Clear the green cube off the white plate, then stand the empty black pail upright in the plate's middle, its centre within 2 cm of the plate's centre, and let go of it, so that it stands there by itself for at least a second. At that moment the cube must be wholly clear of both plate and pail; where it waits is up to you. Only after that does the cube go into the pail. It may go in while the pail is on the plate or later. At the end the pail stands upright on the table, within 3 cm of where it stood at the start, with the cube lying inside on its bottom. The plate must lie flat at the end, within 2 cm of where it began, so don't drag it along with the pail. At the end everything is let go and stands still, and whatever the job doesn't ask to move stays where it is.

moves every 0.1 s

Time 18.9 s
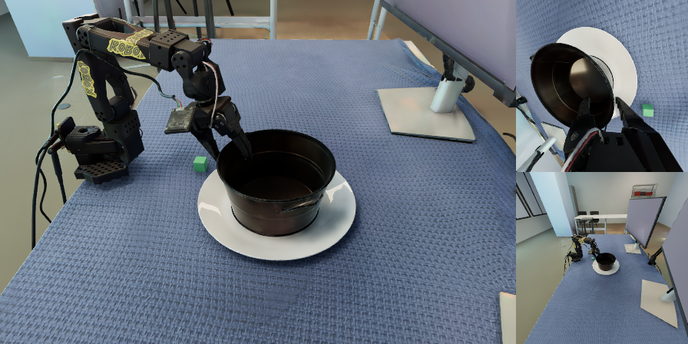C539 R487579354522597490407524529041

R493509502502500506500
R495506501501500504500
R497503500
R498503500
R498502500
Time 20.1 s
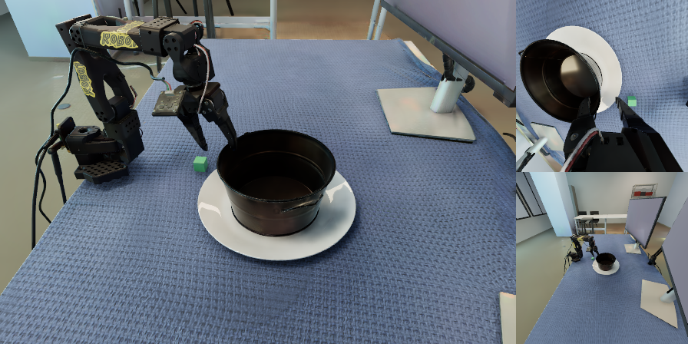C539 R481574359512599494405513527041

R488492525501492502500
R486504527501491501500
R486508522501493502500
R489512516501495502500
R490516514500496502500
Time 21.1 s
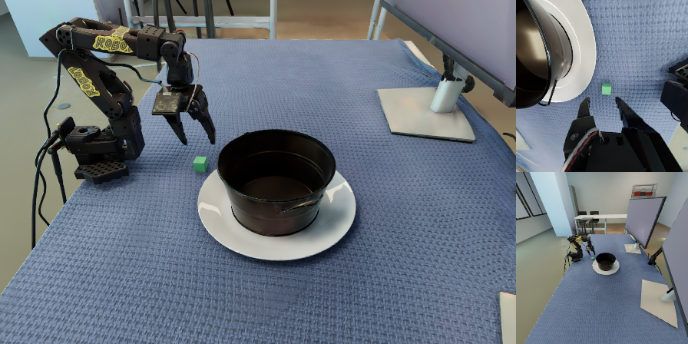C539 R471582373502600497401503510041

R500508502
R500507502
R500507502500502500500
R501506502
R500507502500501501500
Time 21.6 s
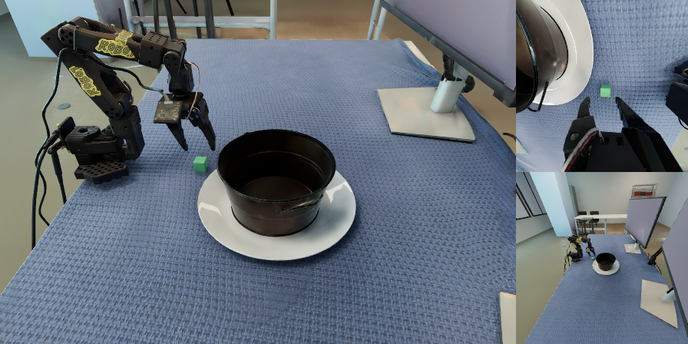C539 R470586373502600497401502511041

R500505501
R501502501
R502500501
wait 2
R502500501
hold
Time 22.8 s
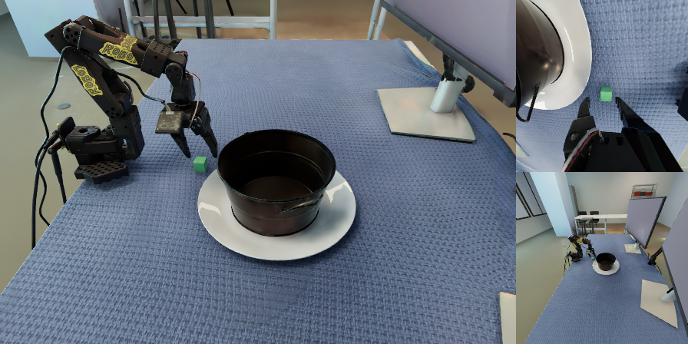C539 R471591374504600497401504513041

R499518499
R501510499500501501460
R503503499500501501460
R505500499500501500471
R504499499500501500482
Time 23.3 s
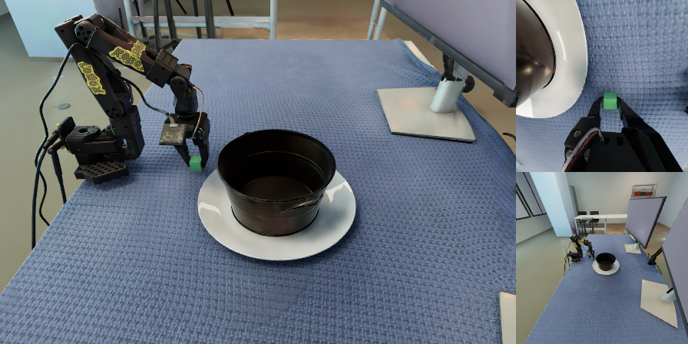C539 R471595373502600497401502513018

R503495499500501500482
R502492500500500500482
R502481500
R503472499
R505481499500501496490
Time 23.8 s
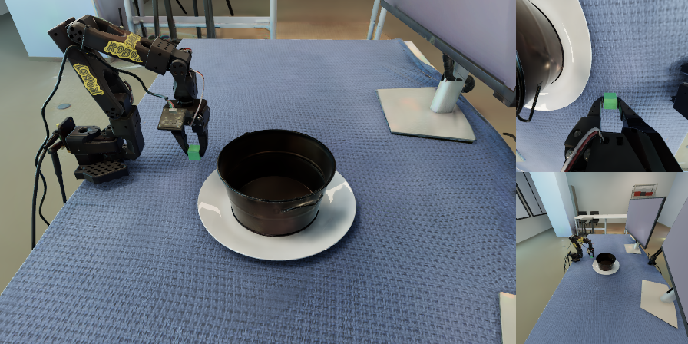C539 R471588374500600497401500513018

R503493499
R502497499
R501498499
R501498499
R501498499
hold
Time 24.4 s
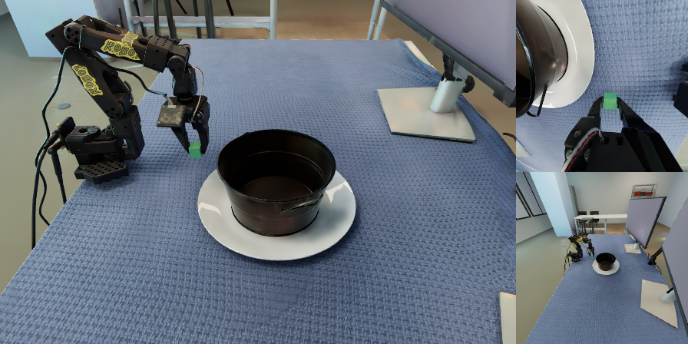C539 R472587373502600497401502514018

hold
hold
R503486499
R505472499500499500490
R513470496500499499490
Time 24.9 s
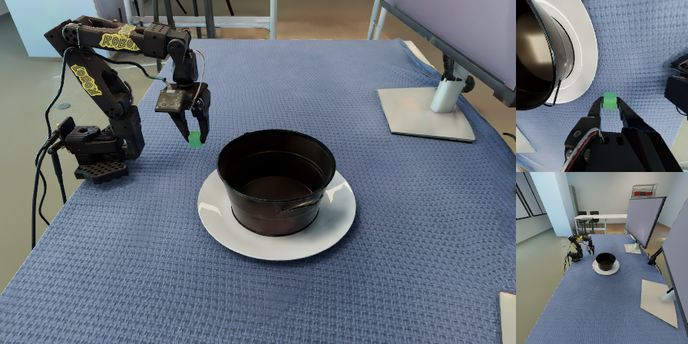C539 R473579373502600497401503516018

R518473493500501499490
R521480490500502500490
R523485488500501500490
R524490484499502497490
R527493481499502494490
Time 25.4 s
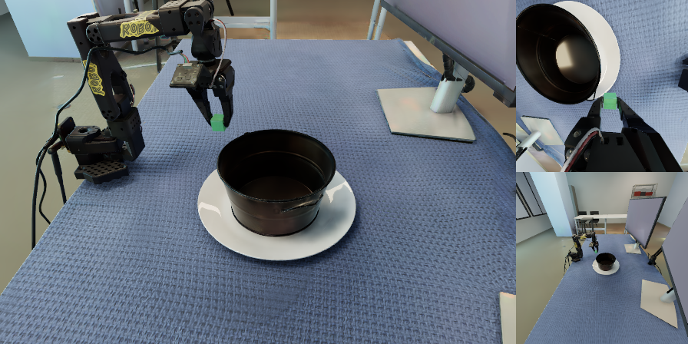C539 R485569366508600496404509526018

R521496484499501495490
R520503483499501498490
R523509478499502499490
R517509483
R512517487500499503490
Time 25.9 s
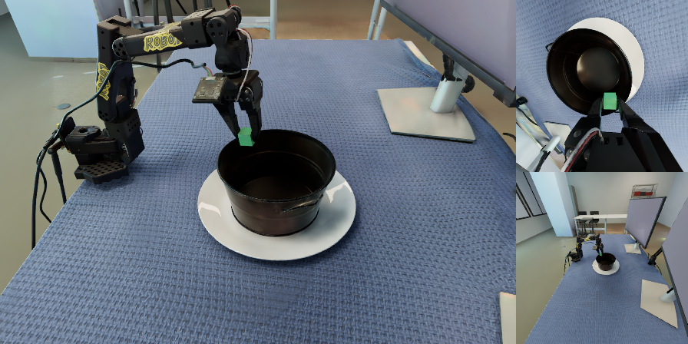C539 R495571357512599494407513533018

R512526486501498506490
R509523488501498506490
R505523493501497505490
R503525496501495504490
R503525497501495504490
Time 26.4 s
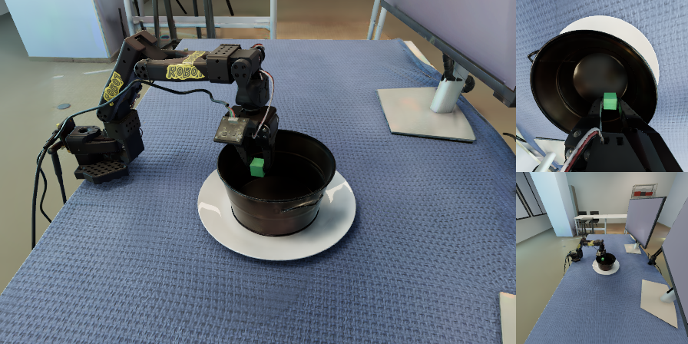C539 R499582352505600496406506534018

R502521497501496504490
R500514498501496503490
R501510499500496501490
R501511499500496500490
R500512500500496501490
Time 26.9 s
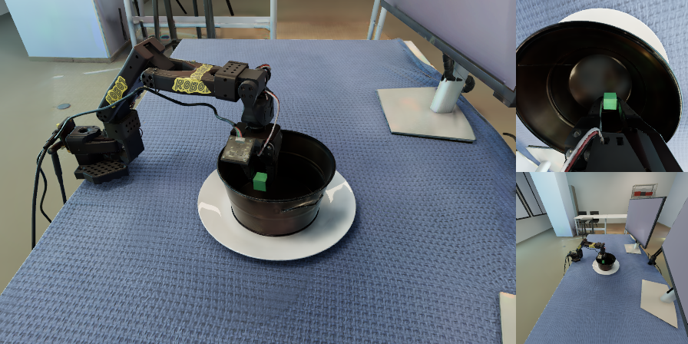C539 R500588351503600497406504533018

R499512501500496502490
R499512501500495502490
R498512500500495502490
R498508501500496501490
R496505501500497501518
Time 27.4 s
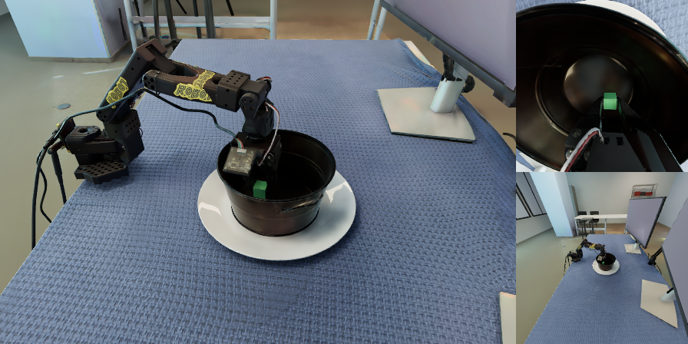C539 R499592352502600497405503532019

R495503502500497501518
R497501501500497501515
R499501500500496501500
R500502500500497500500
R499502501500497500500
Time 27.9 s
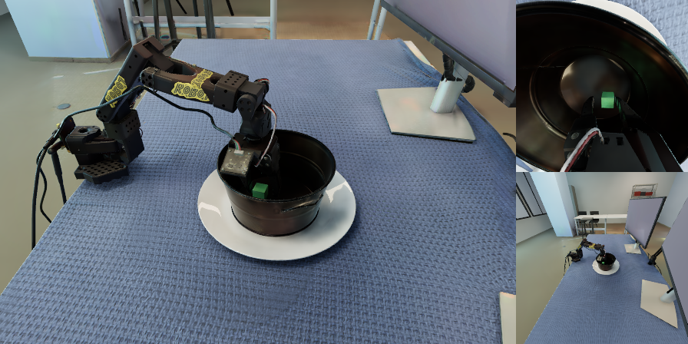C539 R499592352501600497405502532035

R499502501500496501500
R500502501500496501500
hold
hold
hold
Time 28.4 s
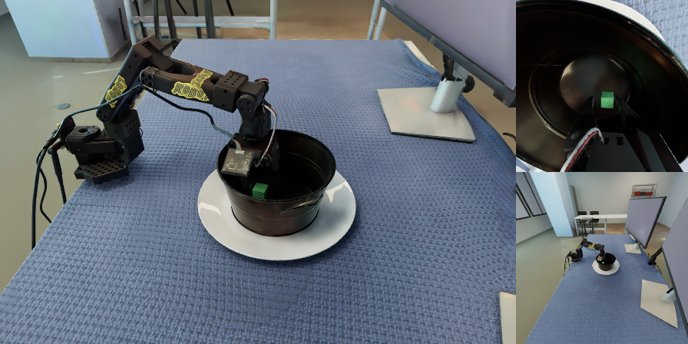C539 R498592352501600497404502529035

R499486501
R498471501
R497460501498500495500
R494455502497500491500
R485461504498501493500
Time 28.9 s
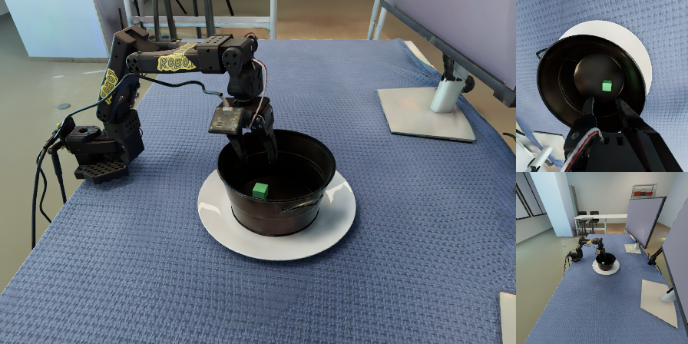C539 R496576353508600495405509529035

R480469504498501494500
R480481504498501495506
R483491503499501496506
R486496502
R492497501499500498500
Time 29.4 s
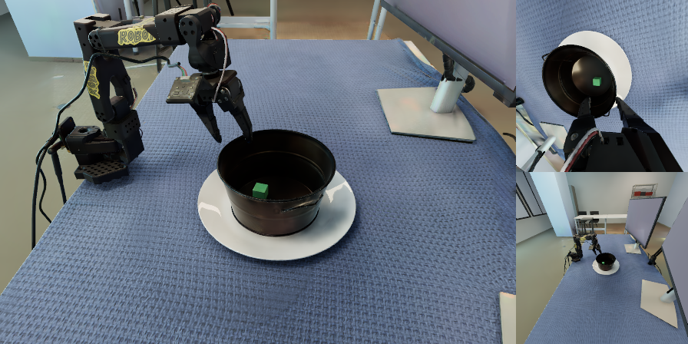C539 R488569355513599493406514530040

R494499501
R493500502499501498500
R493500501
R494499501499501497500
R493500501499501497500
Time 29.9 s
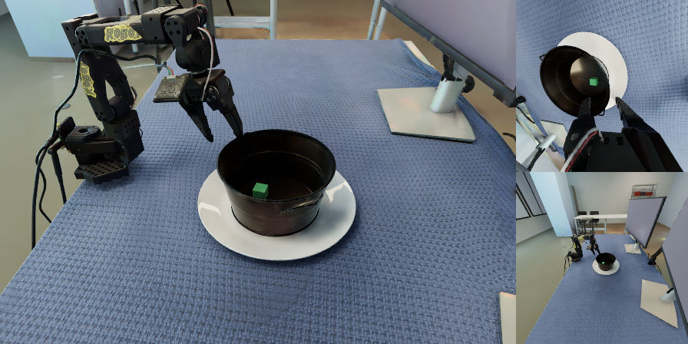C539 R484569356516598492406517530040

R493499501
R497499500
hold
hold
hold
R504513498500501499493
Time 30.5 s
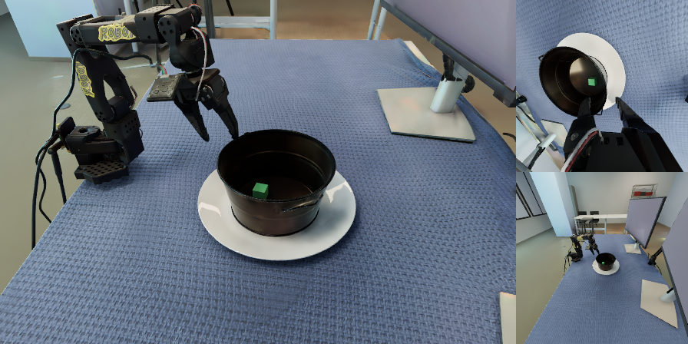C539 R484570356518598491407520530040

R508526497500501498493
R507530497500501500491
R505528498501501502495
R503519499
R504508499501501502469
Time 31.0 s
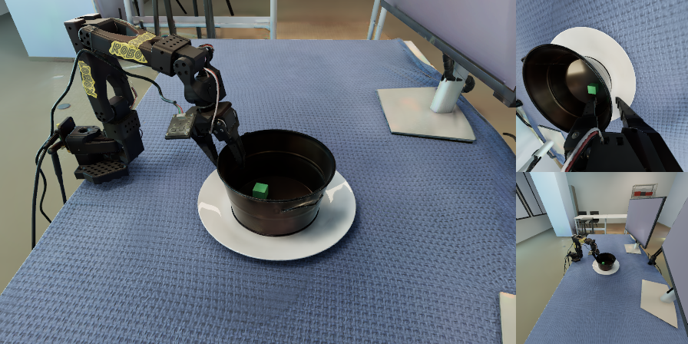C539 R487581354519598491407521530025

R506502499500501501469
R506501499500501500481
R504500499
R503496499500501499500
R503493500500501498500
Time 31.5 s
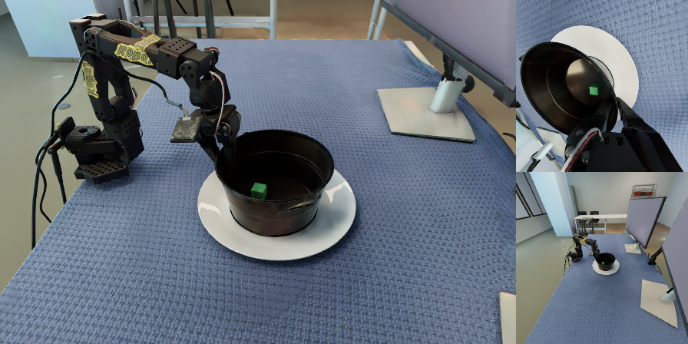C539 R488582354518598491407520530004

R503483500499501497497
R503475500499501496497
R505480499498501494497
R507487498498501493497
R506491498498501495497
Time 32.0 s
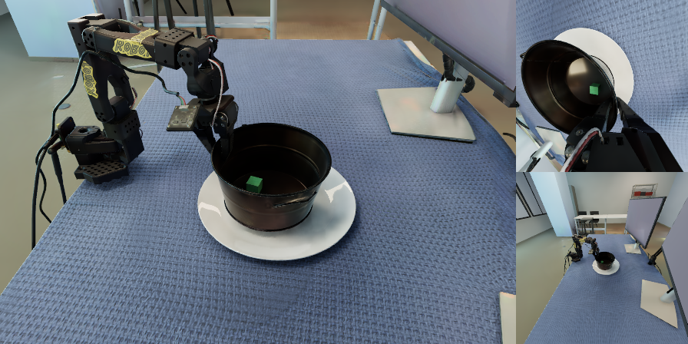C539 R487578354515599492406517530004

R505492498498501495497
R506491498498501495497
R505492499499501495497
R504493499499501496497
R502496499
R502498500
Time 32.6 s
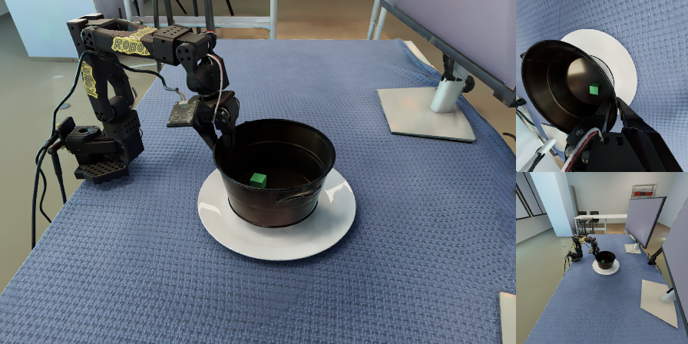C539 R488576354519598491407521530004

hold
hold
R503495512500494500497
R505492524500488501497
R506492532500483501497
R505495534500482501497
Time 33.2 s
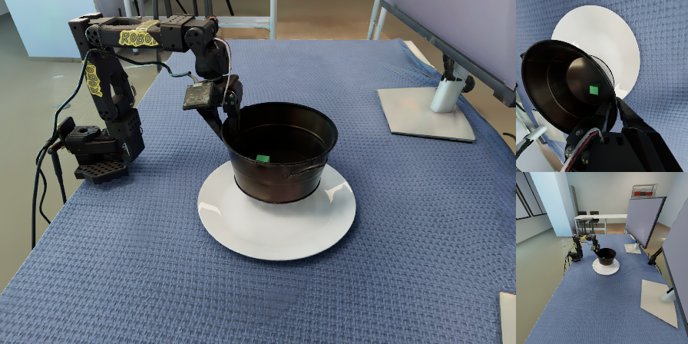C539 R490574363519598494403520514004

R503498522500489501497
R500498522500489500497
R498498530500485500497
R498499523500488501497
R496501522500488502497
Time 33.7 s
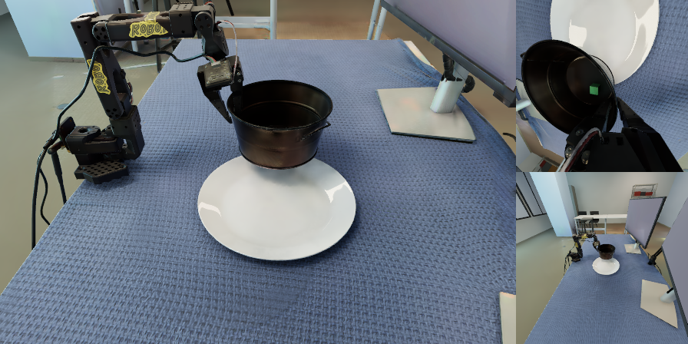C539 R491572376520598498402520492004

R493500529500485502497
R495500522500489501497
R493501520500489501497
R490501527500485501497
R485502534500481502497
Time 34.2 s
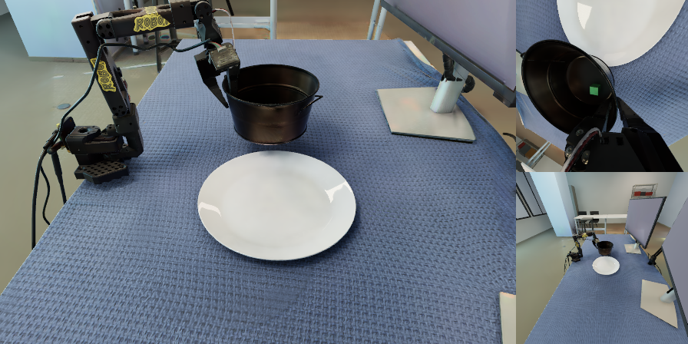C539 R488571389521598504408521467004

R482505532499481503497
R480510529499481503497
R480513526499483502497
R487510515499490501497
R492512509499493501497
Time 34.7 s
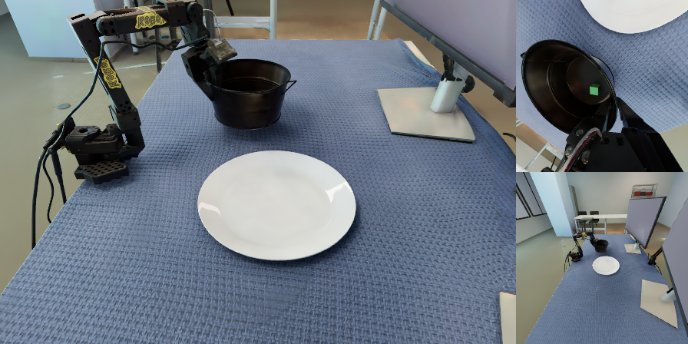C539 R480575402517598508420519443004

R493517507499495502497
R492517505498496503497
R495516502497497504497
R498516499497499504497
R497514498497500504497
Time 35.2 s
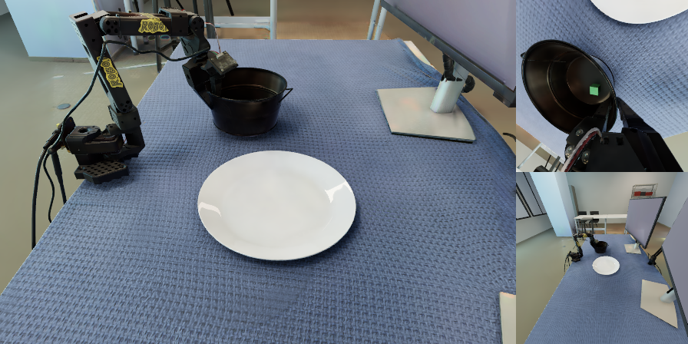C539 R478580404516598508422517439004

R495509497498500503539
R494506496498500502539
R492505495498500503530
R491505493497500504511
R489505492497500504500
